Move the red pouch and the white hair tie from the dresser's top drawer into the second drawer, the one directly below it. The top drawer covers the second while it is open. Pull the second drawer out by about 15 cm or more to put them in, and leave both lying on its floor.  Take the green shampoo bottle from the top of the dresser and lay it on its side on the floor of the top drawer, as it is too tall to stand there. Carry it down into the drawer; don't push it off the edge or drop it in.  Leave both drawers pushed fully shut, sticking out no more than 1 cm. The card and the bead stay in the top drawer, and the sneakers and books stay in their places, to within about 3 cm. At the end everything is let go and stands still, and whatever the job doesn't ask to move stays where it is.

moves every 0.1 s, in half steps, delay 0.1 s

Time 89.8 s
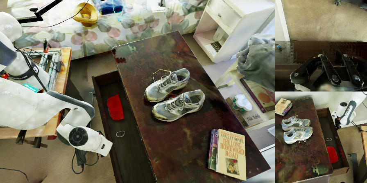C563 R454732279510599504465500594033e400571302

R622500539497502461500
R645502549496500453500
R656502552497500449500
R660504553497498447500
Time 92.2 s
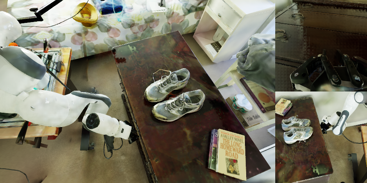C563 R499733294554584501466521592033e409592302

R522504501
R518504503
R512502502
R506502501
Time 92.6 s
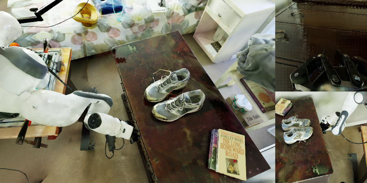C563 R501733294554584500468520593033e410592302

R504502501
R504502501
R504502503
R504502503
R504502503
R504502503
R504502503
R504502503
R504502503
R504502503
R486488498500500500540
R467476493500500500540
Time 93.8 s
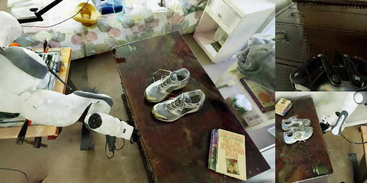C563 R501733294554584500468520593035e409592302

R439452489500500502540
R407428489500500502540
R380404493501502522534
R363384501500504542524
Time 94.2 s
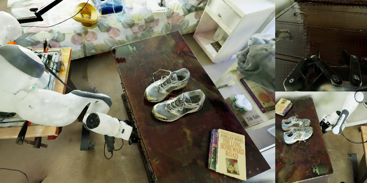C563 R498728292555584499469521593074e408585303

R363378511500506555515
R369374514500508561500
R383394516497508552500
R393416511496508542500
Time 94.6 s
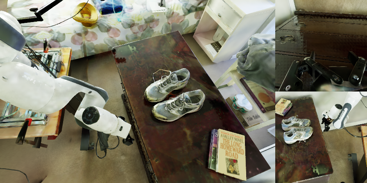C563 R490715293537593500466514593089e406567309

R406452505498508528500
R416480496499506518500
R426498492500506512500
R433506489499504510500
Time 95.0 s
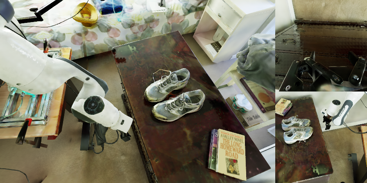C563 R485706296526596498466511594089e405555318

R439504489499504510500
R445502490499504508500
R454498494499502506500
R470494500
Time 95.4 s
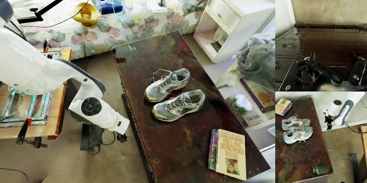C563 R479707294523597498467510594089e404554319

R484492502
R496494501
hold
hold
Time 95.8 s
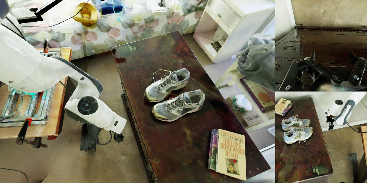C563 R477706294523597497467510594089e403553319

R502504500
R502506500
R502504500
R504504501
R504504501
R504504499
R504504499
R504504499
R504504499
R504504499
R504504499
R504502499
R504502499
hold
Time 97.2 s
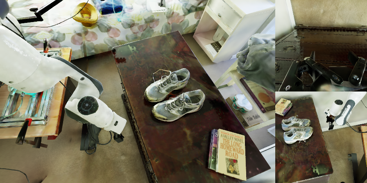C563 R477706294522597497467510594089e403553319

hold
hold
hold
hold
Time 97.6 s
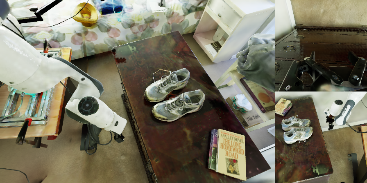C563 R477706294523597497467510594089e403553319

done
